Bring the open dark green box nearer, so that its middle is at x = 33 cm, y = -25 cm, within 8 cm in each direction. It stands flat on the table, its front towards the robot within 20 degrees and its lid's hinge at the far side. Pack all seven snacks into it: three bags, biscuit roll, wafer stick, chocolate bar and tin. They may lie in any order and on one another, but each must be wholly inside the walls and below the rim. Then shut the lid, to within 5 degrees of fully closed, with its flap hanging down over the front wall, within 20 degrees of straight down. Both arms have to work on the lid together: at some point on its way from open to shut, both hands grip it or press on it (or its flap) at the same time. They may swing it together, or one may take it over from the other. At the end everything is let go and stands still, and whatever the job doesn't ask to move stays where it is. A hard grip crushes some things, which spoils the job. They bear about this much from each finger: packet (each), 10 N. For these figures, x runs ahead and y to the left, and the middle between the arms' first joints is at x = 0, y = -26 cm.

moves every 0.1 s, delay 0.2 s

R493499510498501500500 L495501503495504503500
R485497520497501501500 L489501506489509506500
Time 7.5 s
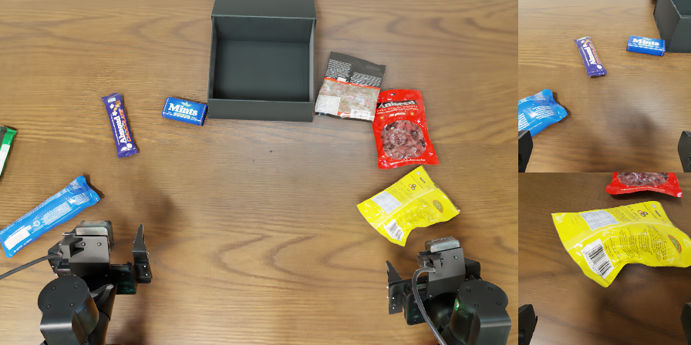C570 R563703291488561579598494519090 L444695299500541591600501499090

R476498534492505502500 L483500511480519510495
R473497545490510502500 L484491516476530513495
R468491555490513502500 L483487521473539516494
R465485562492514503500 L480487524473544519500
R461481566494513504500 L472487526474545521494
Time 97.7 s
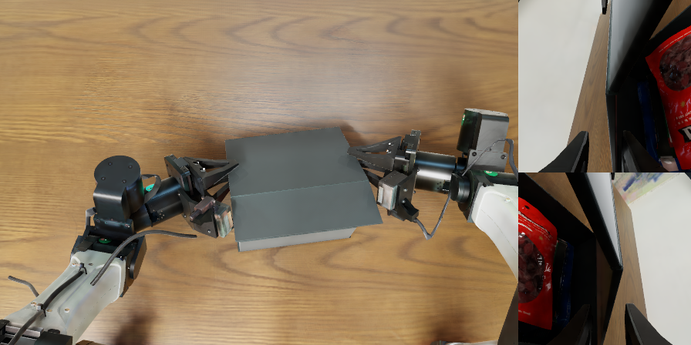C570 R534686323406523527496418556018 L493687319586521547510583445019

R493514484502497501500 L506516486503503503500
R493513485501497501500 L506516487503503502500
R493514485500497502489 L506516487503503502489
R493514486500497502489 L506516487502503502489
R493515486503497502500 L505517488505502504500
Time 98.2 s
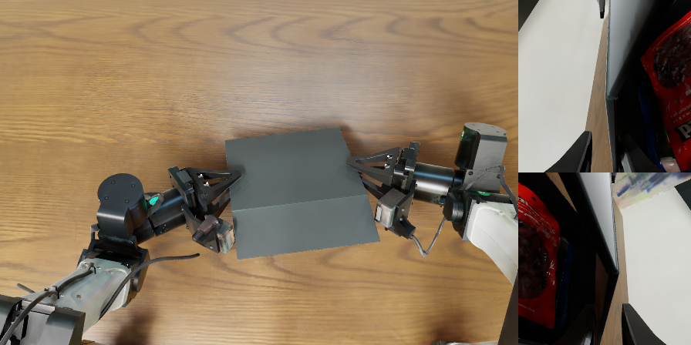C570 R534689320406519528496411544013 L493690317587516547507589455013

R493514486508495503500 L504516489509502504500
R493517485511495503500 L505519488512502505500
R493519484513495504500 L505521487513503506500
R493518483510495504500 L505520488511502506500
R493516483505494504500 L505518487509503506500
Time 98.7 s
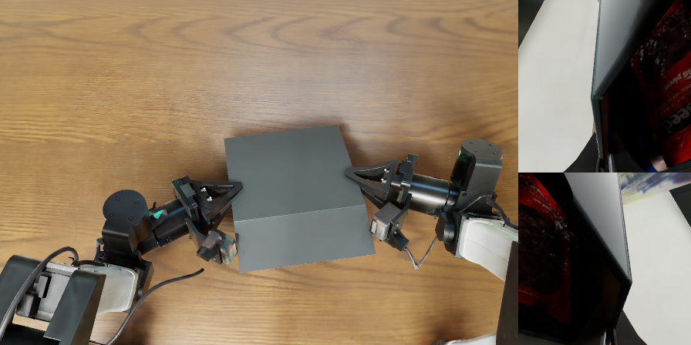C570 R534694319406514532496405531004 L494695315586513549504594467003

R493511484500494503508 L504514489504503505508
R493507484498494503508 L504510489502503504508
R501505485497496503500 L496507490500500503505
R511507489495500502500 L487507490498497502500
R523507493494506502500 L474506491497491502500
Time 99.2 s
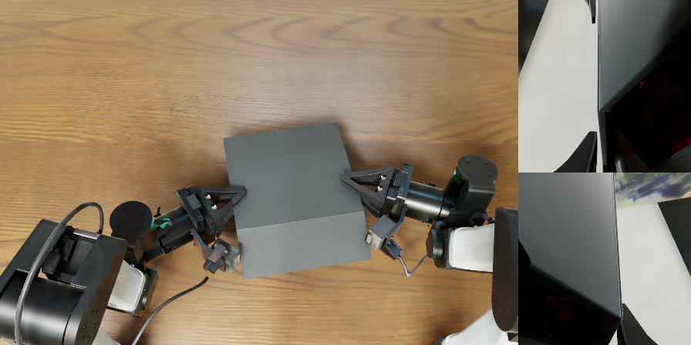C570 R533697317406509532496402518011 L495698314586512549499598478010

R533501499499512501500 L464502493498486501500
R531496501500514501500 L465498496498485502500
R524496500498513502500 L471498498497485503500
R513500498494509503500 L481497498499490502500
R507504497492506503500 L487500498500493502500
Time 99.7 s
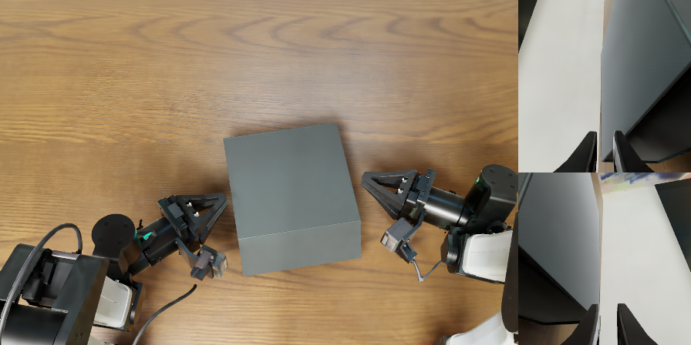C570 R542696318409508542499401516011 L486699312580515558500597475010

R504505497493504502500 L491508497498496502500
R504505497494503502500 L493507496498497501500
R504505497495503502500 L493507495498498501500
R503506497495503502500 L494508495497498501500
R502505497495502501500 L496506496
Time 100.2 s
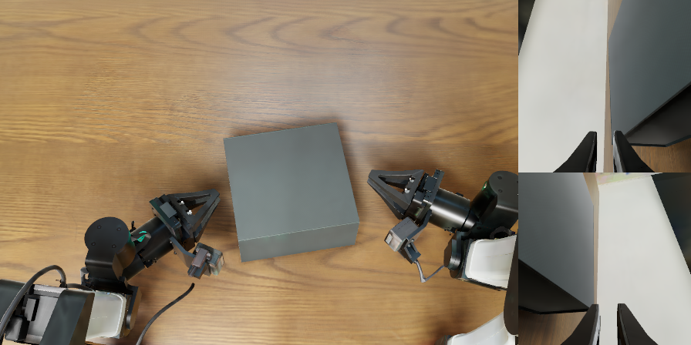C570 R544695318411507545501402518011 L484696312576515563501597477010

R501505498496502501500 L498503498
R501502500 L498501499
hold
hold
hold
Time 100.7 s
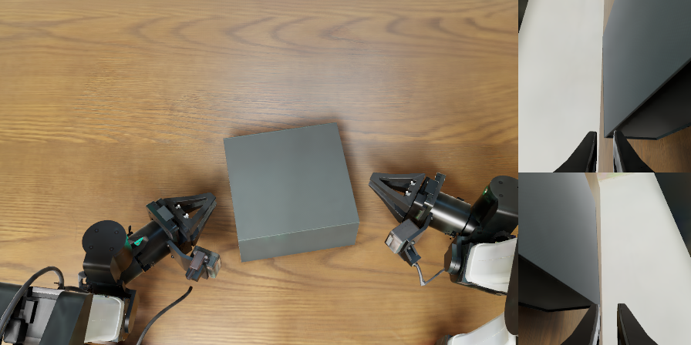C570 R544696317412508547502402521011 L483698312575516564500597475010

hold
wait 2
R500503492492503499500 L491496500497495502511
R501503485485507497500 L482493501494489503511
R502498475479514491500 L478480505499486504516
R505495471476518485500 L478479509500485504511
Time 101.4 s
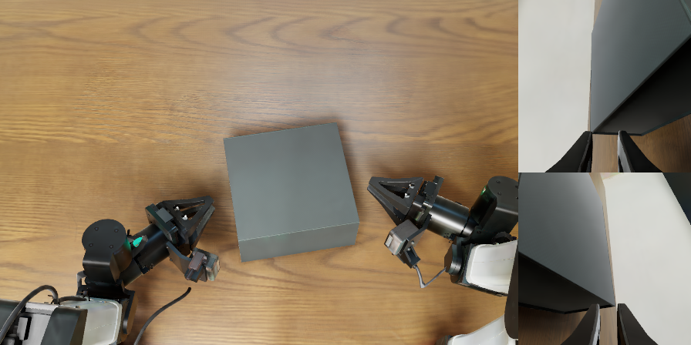C570 R544698316412511547505405530011 L482701310574521563500595469016

R506499470472520482500 L480479511500486504522
R507503473470521481500 L481475514501487504517
R506505483473519483500 L480473514500486504530
R506502492476519485500 L479471513499486504522
R501508492482521481500 L480471513500486504525
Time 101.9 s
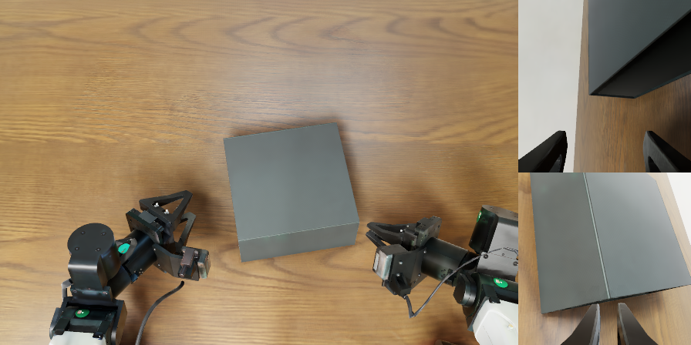C570 R542701299427549548507436576011 L473698309560534573500591458053

R495512489487524475500 L482471513501487503515
R491519489490529469500 L486476511501490502513
R493530490489537466500 L490480509501492501506
R501528500492539468500 L494483508502495500500
R506515513499538473500 L497484508503497499500
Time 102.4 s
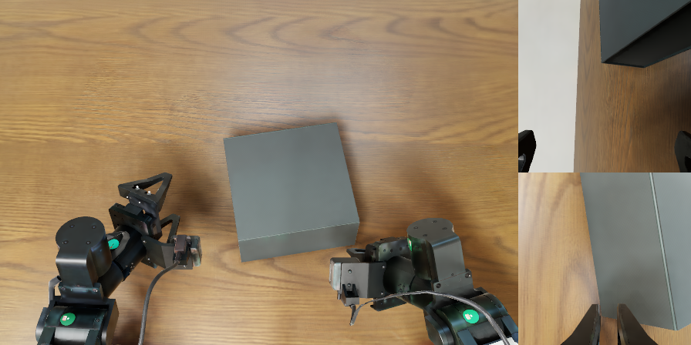C570 R533709289453578541500454589011 L467692311547540579501589454088

R502499531507529485500 L499486507502498499500
R494493537509518495500 L499486506502498499500
R490493540508509500500 L500486506502498499500
R488494538506504501500 L500486506502499498500
R488494533504501501500 L501489504
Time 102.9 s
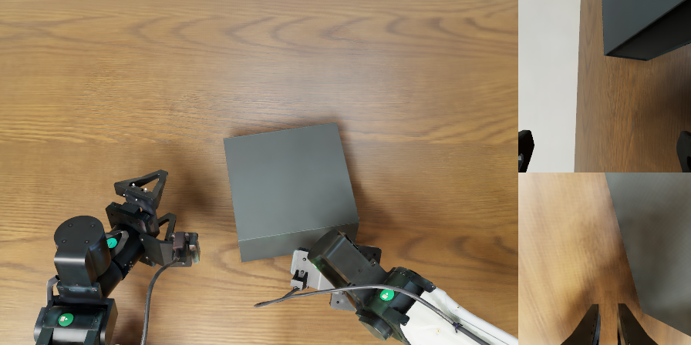C570 R533721292493591541515460590011 L465691311544541580502589454089

R488493527504498501500 L501495502
R490492519504497501500
R491491513503496501500
R491490510503497501500
R490489510503497502500
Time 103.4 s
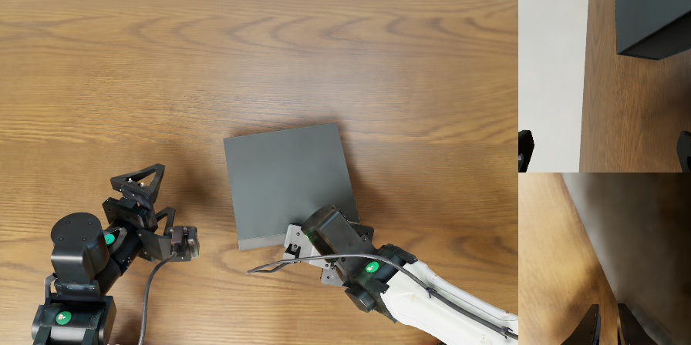C570 R532722301496590543519458589011 L465688313543539581503589455089

R495483498503497502500
R500476488503497502500
R510467478503500504500
R517464474502502505500
R530462486496511512524
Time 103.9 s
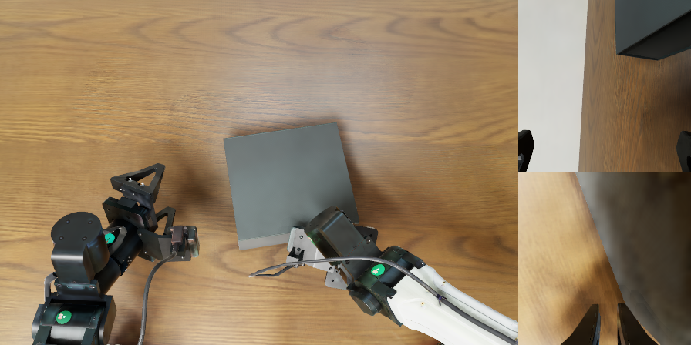C570 R534719298496590543518458589011 L465688313543539581503589455089

R540461499491518518524
R536460511490519521525
R525461515492513522515
R519467515493509521524
R518473516493507520518
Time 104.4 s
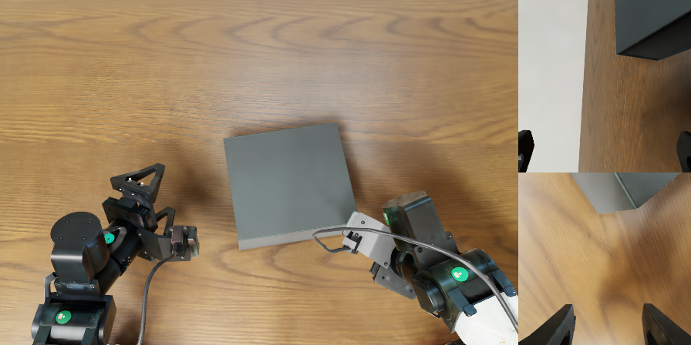C570 R553704296495593535547471584045 L465688313543539581504589455089

R518475518494506519525
R518476521495506519517
R512480518497504515515
R507483515499501512508
R499488509501499508500
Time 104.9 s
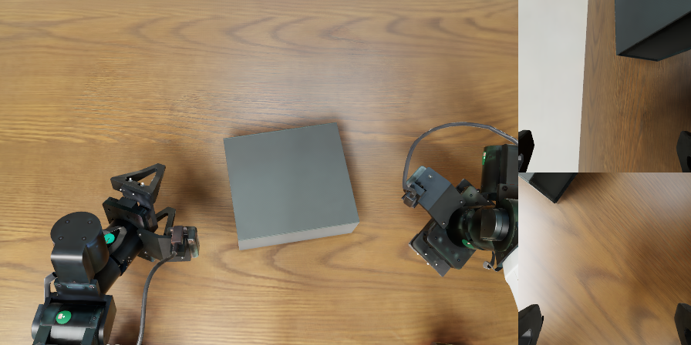C570 R566696303481595525569494573084 L465688313544539581504589455089

R496491506503497505500
R494493503503497504500
R495493502502497503500
R495493501502498503500
R496493502502498502500
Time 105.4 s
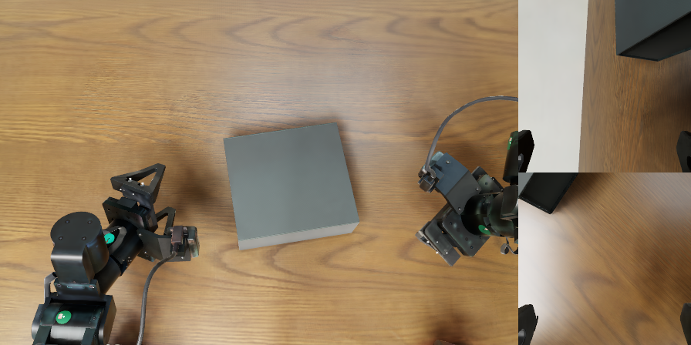C570 R568694305475594524570500571089 L465688313544539581504589455089

R497494502
R498496501
R499498500
hold
hold
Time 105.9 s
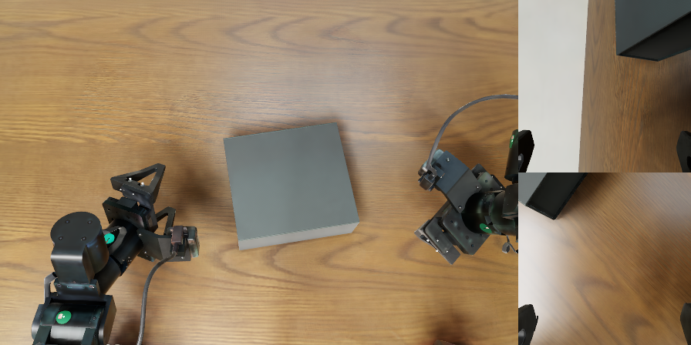C570 R567692306473593525569500572089 L465688313544539581504589455089

hold
hold
hold
hold
hold
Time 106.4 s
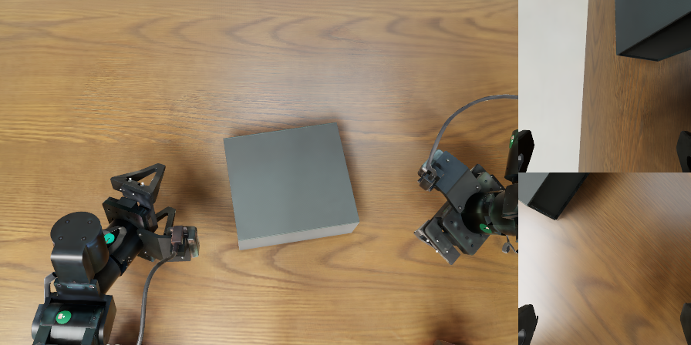C570 R567692306472593525569501572089 L465688313544539581504589455089

hold
hold
hold
hold
hold
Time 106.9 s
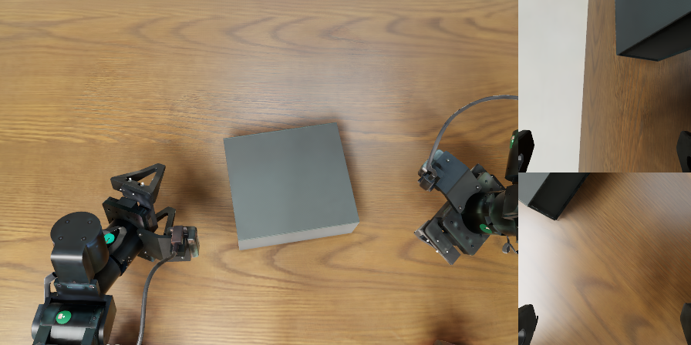C570 R567692306473593526569500572089 L465688313544539581504589455089

hold
hold
hold
hold
hold
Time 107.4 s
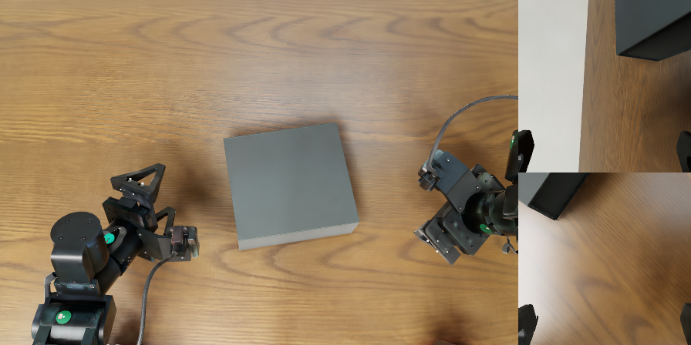C570 R567692306473593526569500572089 L465688313544539581503589455089

done
